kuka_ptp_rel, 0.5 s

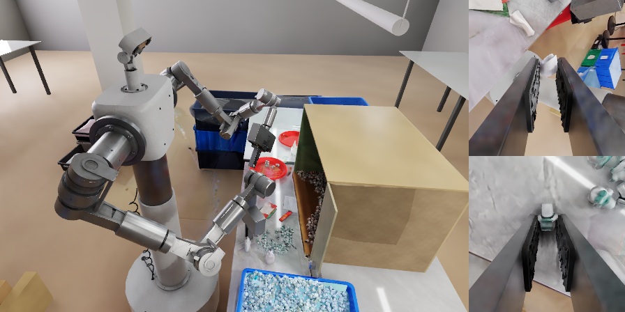R joints 147 -93 -135 -74 39 115 19, 418 -100 12, 1 0 -100, 51 -86 0, 13. L joints -125 -79 121 -105 -76 105 -26, 413 161 192, -29 -65 -71, -48 -54 69, 12. Torso joints 228. Base. Camera 433 -905 967, -8 82 -56, 100 10 0

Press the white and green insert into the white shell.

R: PTP_REL {A1 1.13, A2 0.00, A3 0.30, A4 -1.04, A5 1.37, A6 1.68, A7 -2.17}
R: GRIP(8.1)
L: GRIP(6.9)
